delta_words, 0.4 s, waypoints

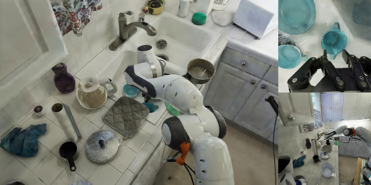R 34 1076 738, 3 99 -15, 27 -15 -95, 40. Camera 1215, 0 81 59, 100 0 0

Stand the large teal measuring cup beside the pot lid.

R left 1 down 35 away 21 ccw 2 tipright 1 close 1
